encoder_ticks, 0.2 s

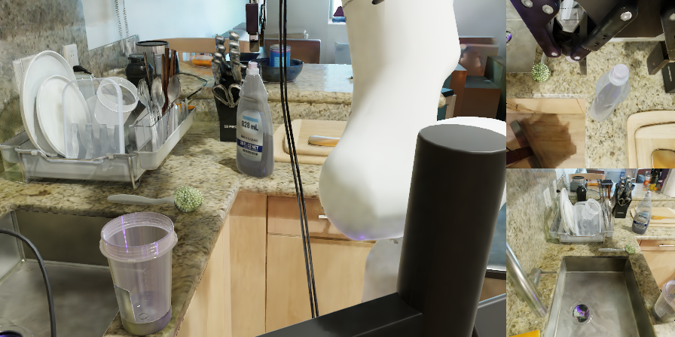R joints 1 23 -16 -72 6 94 -70, 663 -129 472, -1 -1 -100, 82 -57 0, 75. Camera -348 383 644, 83 -41 -39, -44 -90 0
2063,2312,1864,1228,2112,3123,1251,75

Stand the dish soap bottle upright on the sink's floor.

2066,2321,1867,1250,2119,3111,1266,75
